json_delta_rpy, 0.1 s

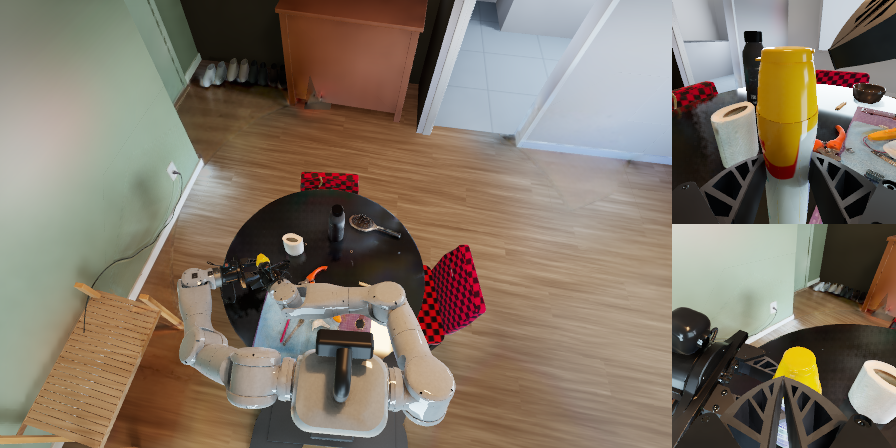R 415 316 207, 68 57 -47, 64 -77 0, 0. L 445 334 133, 45 -86 -26, -89 -46 0, 36. Camera -105 20 1429, 51 2 -86, 8 -100 2

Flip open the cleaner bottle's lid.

{"right": {"position": {"x": 3.2, "y": 1.4, "z": 0.5}}, "left": {"grip": 0.16}}
